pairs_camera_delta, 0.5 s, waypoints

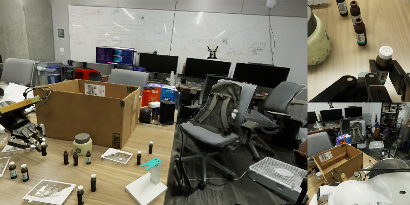R -453 179 615, 71 71 4, -31 36 -88, 17. Camera 449, 9 -96 -27

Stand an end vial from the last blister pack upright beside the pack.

position x=+6 y=+22 z=+6 rotation rx=-10.5 ry=-2.3 rz=-9.7 grip=-17
